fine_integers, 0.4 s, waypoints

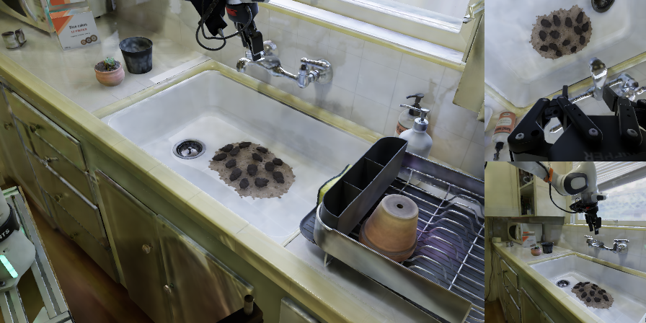R 692 14 429, 31 13 -94, 18 96 20, 55. Camera 91 -843 918, 43 64 -63, 83 -56 0
69171,1351,42882,3002,28120,2420,5469

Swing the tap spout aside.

71472,2213,37330,3069,28123,2394,33
